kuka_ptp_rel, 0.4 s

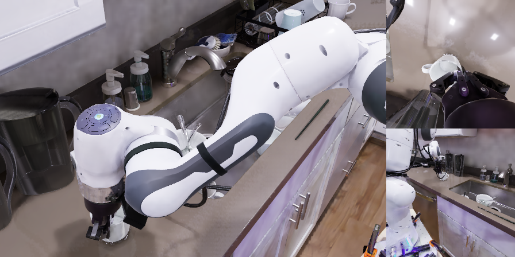R joints 20 23 26 -102 -22 129 24, 512 446 48, 16 1 -99, -55 83 -9, 6. Camera -15 687 768, 56 -54 -62, -69 -72 0

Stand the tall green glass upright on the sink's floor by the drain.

PTP_REL {A1 -0.02, A2 0.08, A3 0.10, A4 0.28, A5 0.13, A6 -0.39, A7 -0.10}
GRIP(32.2)
